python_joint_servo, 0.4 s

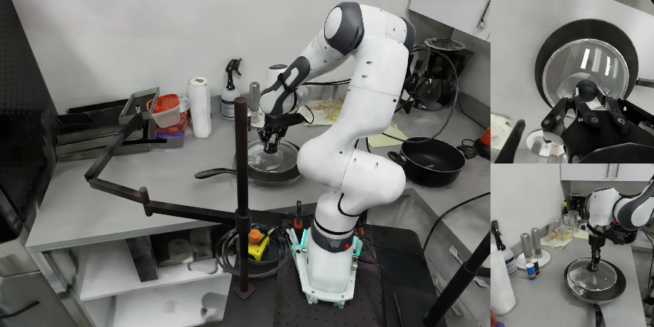R joints -21 23 42 -133 -29 147 9, 471 213 120, -1 1 -100, -58 82 1, 45. Camera -639 157 906, 77 12 -62, 15 -99 0
arm.servo_j([-0.362, 0.402, 0.739, -2.314, -0.515, 2.563, 0.166])
arm.gripper.move(0.045)

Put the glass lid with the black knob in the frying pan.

arm.servo_j([-0.257, 0.477, 0.619, -2.320, -0.641, 2.641, 0.278])
arm.gripper.move(0.005)
